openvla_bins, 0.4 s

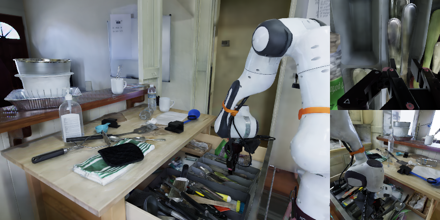R 342 308 1019, -2 96 27, -60 20 -77, 32. Camera 430, 1 -96 -28

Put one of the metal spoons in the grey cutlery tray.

98 68 106 129 117 125 94
